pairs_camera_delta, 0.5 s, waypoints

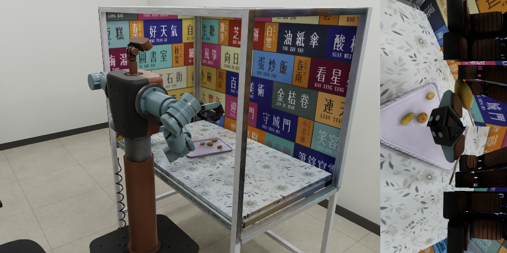R 135 -28 1923, 20 95 25, -97 23 -8, 4, tips -71 -82 98, -68 -97 102, -43 -98 93, -14 -82 62, 5 -92 53. L 60 -81 2139, 44 73 52, 73 -63 25, 14, tips -69 84 97, -73 117 109, -43 108 98, -12 83 62, 8 92 53. Camera 851, 0 -94 -34

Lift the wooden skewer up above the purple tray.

R: position x=+2 y=+1 z=-1 rotation rx=+0.2 ry=+0.1 rz=+0.1 grip=-3 thumb thumb_x=+0 thumb_y=+0 thumb_z=+0 index index_x=+0 index_y=+0 index_z=+0 middle middle_x=+0 middle_y=+0 middle_z=+0 ring ring_x=+0 ring_y=+0 ring_z=-1 little little_x=+0 little_y=+0 little_z=+0 | L: position x=+4 y=+5 z=-13 rotation rx=-0.5 ry=+0.0 rz=+0.1 grip=-2 thumb thumb_x=+0 thumb_y=+0 thumb_z=+0 index index_x=+0 index_y=+0 index_z=+0 middle middle_x=+0 middle_y=-1 middle_z=-1 ring ring_x=+0 ring_y=+0 ring_z=-1 little little_x=+0 little_y=+0 little_z=+0
